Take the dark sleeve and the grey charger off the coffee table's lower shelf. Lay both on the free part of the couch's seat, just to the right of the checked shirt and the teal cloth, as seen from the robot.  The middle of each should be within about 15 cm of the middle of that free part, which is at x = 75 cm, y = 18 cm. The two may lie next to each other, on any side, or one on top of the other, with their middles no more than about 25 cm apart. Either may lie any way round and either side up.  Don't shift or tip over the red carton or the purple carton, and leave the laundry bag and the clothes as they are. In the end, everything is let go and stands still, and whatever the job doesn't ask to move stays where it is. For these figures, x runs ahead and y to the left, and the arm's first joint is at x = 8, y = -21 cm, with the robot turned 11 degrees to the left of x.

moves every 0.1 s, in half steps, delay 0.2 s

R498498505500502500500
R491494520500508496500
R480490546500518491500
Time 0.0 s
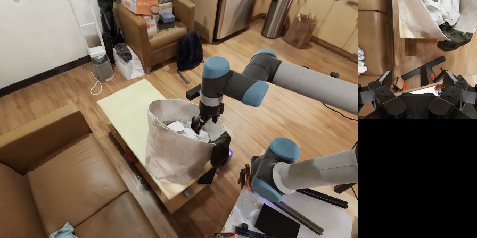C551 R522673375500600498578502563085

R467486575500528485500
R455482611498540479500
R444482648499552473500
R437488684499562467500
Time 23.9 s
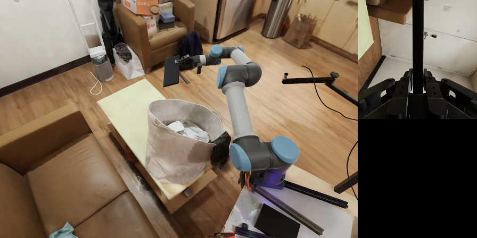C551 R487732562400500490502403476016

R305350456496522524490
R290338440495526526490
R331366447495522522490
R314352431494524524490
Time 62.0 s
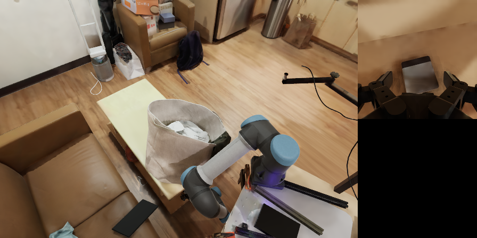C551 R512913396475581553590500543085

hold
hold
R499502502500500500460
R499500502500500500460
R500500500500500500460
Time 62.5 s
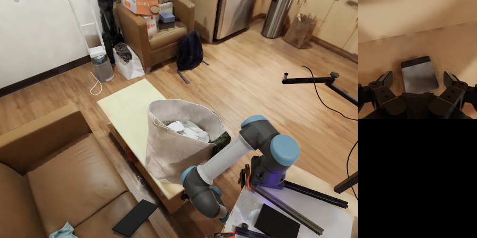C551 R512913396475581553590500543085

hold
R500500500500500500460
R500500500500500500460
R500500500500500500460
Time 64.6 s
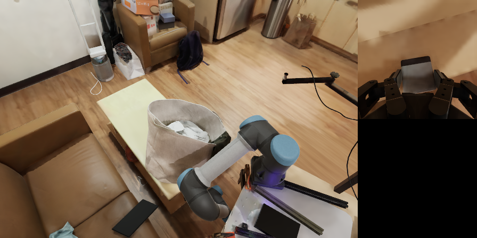C551 R517906390481585548594502534053

R521486461476536505490
R521486461476536505490
R522484460476536505490
R522484460476536505490
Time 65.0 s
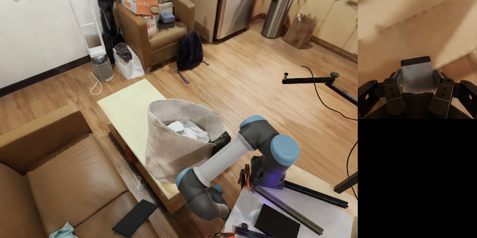C551 R520905386486590542598506521053

R522482460477536503490
R523482458478534501490
R523480458478532499490
R523480458479530497490
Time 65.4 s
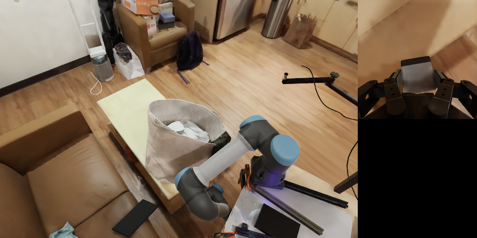C551 R523904382490593535599509505053

R524478456480528496490
R517482466485520495490
R515480465485516495490
R515478465487514494490
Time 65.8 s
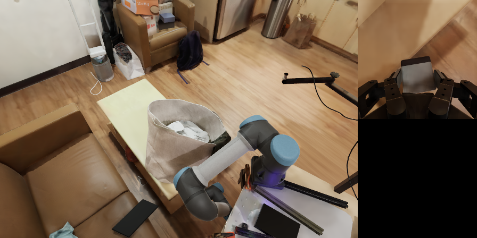C551 R526902378494596529599508493053

R517476462485514494490
R518474460486516492490
R519474458484516491490
R516476463486514492490
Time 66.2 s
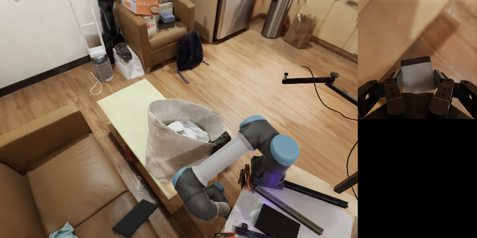C551 R529900374499597523599504484053

R516454439480518487490
R517432416476524481490
R497404398475524478490
R478384386477524477490
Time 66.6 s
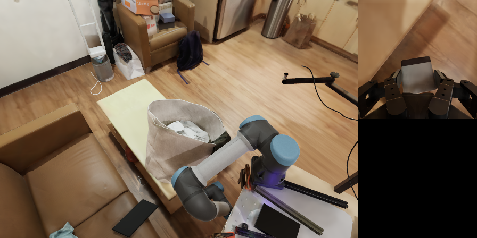C551 R531897369505599516597499478053

R448370390482518481490
R452396416488512488490
R435394423492506492490
R421390432493502495490
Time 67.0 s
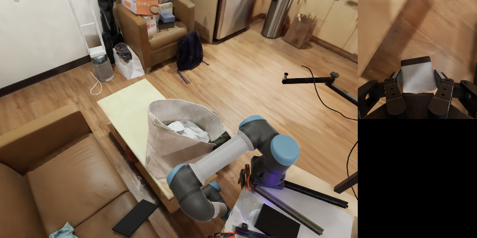C551 R529885356514599506594488469053

R404378436495498498490
R390368443493496497490
R411394459494496499490
R408390466494494499490
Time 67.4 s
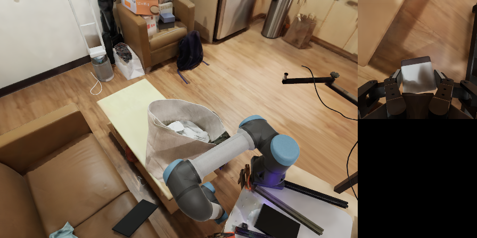C551 R520873348517598503593485468053

R402386474493492501490
R390374478492490503490
R382364481494488504490
R407392488494490504490
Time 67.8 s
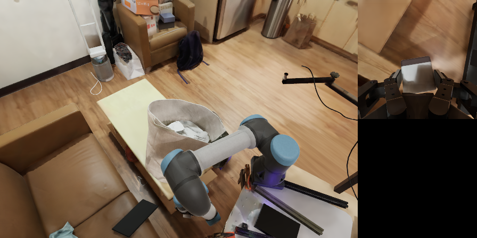C551 R508860343517598501594484470053

R405388489496490505490
R402382494498490505490
R392370496499488506490
R385358504503486508490
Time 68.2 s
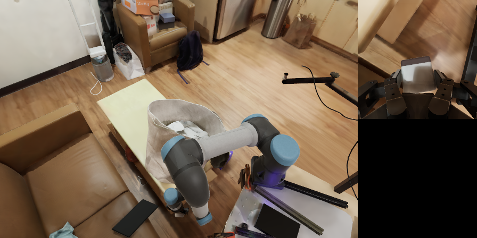C551 R496846341516599499596484475053

R409386504503488508490
R405382508505488509490
R402378514507486510490
R392366522510486511490
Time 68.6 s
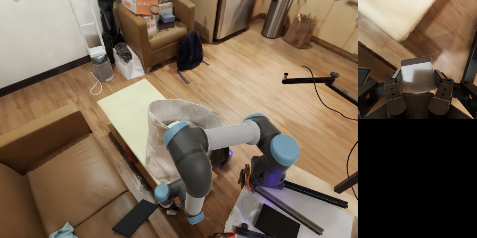C551 R484831342514599501597487480053

R413390519509488508490
R410382526510488511490
R406376529512486512490
R400362535514484513490
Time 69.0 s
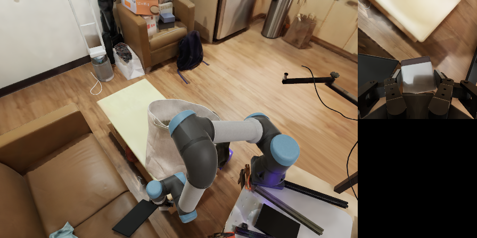C551 R473818344510599505598491485053

R417388529511488509490
R415380530513488510490
R436412522509492508490
R454434515506494507490
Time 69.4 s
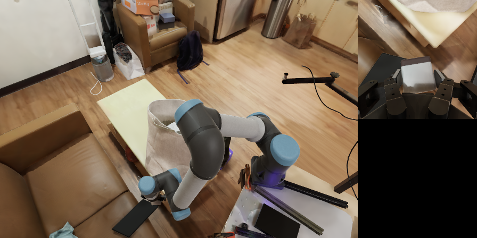C551 R463804348506599511599495490053

R470458509502496505490
R481474503
R487482501
R489488500
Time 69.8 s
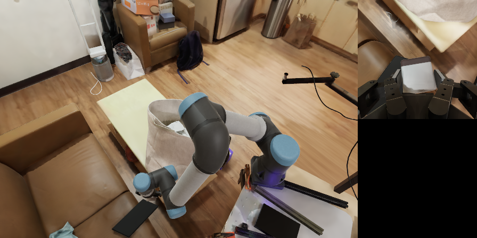C551 R458797350503599514600498493053

R492490499
R494494499
R498496499
hold
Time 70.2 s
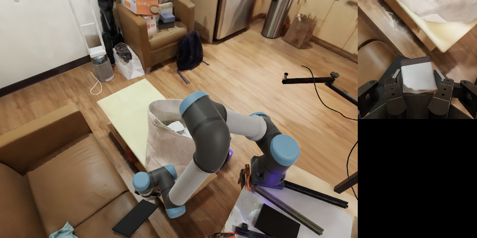C551 R456795350502599514600499493053

hold
hold
R503504499
R503504499
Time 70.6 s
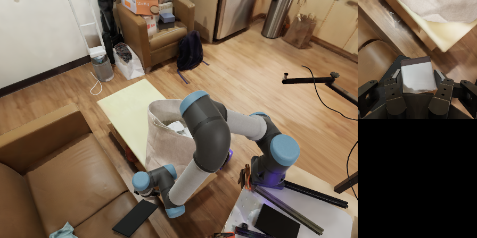C551 R456794350502599513600499493053

R503504499
R502504501
R502504501
R502504501
R502504501
R502502501
R502502501
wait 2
R494504499503498499490
R473514497504494500490
R440530491510488502490
R403548488514482504490
R368568483519474506490
R341584480524468506490
R323596479528462506490
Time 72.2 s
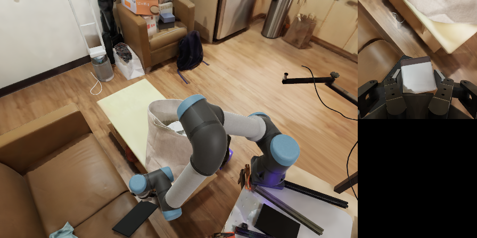C551 R450798349501599517600499497053

R317606479533460506490
R319610479533458504490
R329610482535458505490
R343606484533460504490
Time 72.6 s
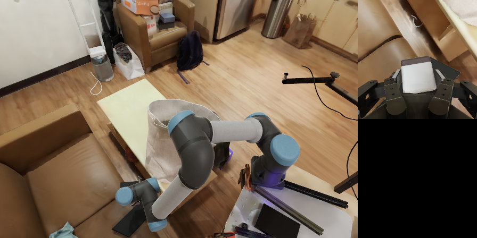C551 R430809347495596527599501512053

R363598488531462503490
R387584489530468502490
R411568494524474500490
R437548494520480500490
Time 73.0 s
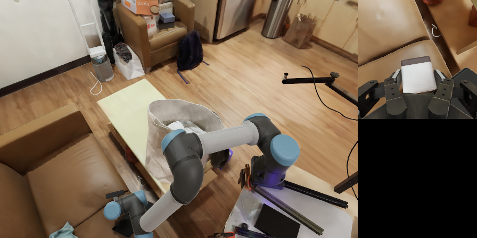C551 R411822345488591539596500529053

R460530498513488499490
R477516498506492501490
R487508499
R493502497
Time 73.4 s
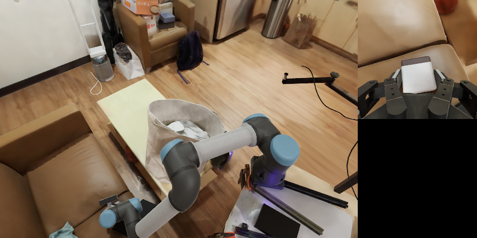C551 R402829345485588545593497537053

R495500498
R496498498
R496498498
R496498498
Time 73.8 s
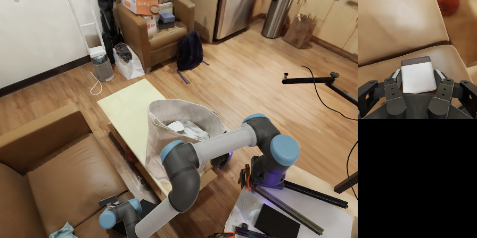C551 R402830345484587546592497538053

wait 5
R502502501
R502504501
R502506501
R502508501
R500508500
R500508500
